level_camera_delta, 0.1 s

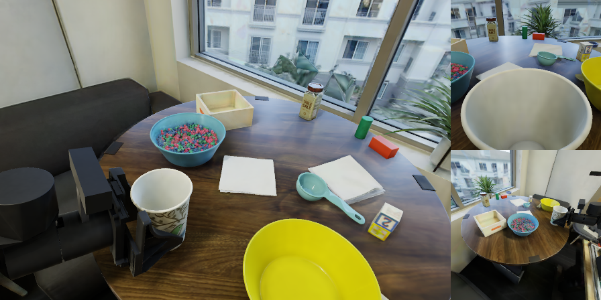R -82 355 253, 80 22 56, 58 0 -82, 68. Camera 392, 3 61 79, 100 -5 0

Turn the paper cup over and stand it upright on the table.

R510498503505501493498
